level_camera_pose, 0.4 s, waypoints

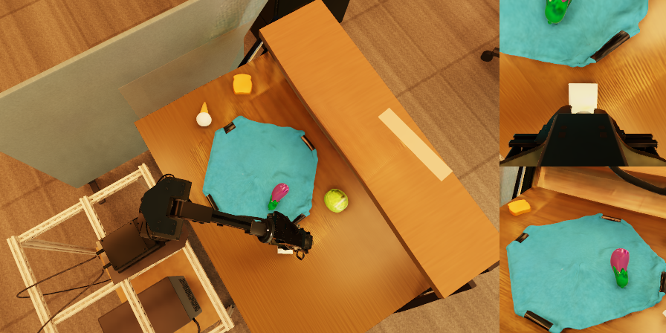R 94 914 66, -4 100 1, 100 4 -1, 23. Camera 986, 0 96 28, 100 0 0
R524728267496600501600504499023

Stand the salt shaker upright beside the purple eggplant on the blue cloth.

R525716266499600500600501499000
